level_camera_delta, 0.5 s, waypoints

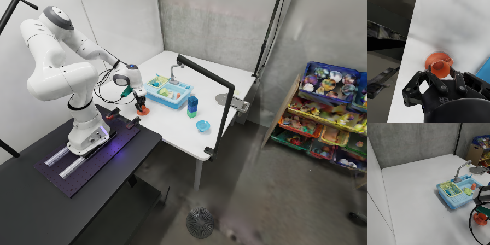R -323 810 953, 0 100 0, 19 0 98, 58. Camera 848, 0 71 70, 100 1 0

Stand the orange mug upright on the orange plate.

R500500500500500500518
